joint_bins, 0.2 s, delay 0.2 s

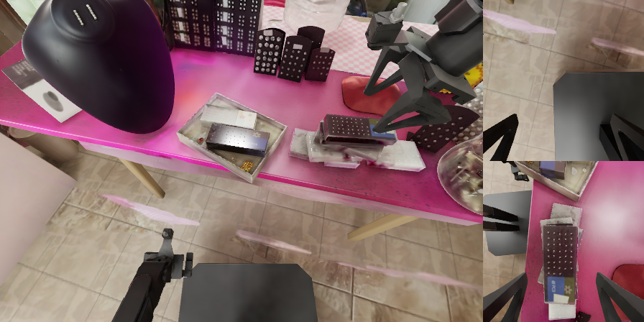R joints -97 59 100 -115 -88 28 63, 454 -182 135, 4 34 -94, 100 -10 1, 75. L joints -19 -7 0 70 6 -2 -35, 284 250 -398, 27 0 -96, -1 -100 0, 99. Torso joints 11. Base. Camera 217 26 381, 50 0 -87, 0 -100 0

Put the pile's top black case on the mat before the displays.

133 128 129 128 134 127 124 193 128 128 128 128 128 128 128 253 128 128 128 128
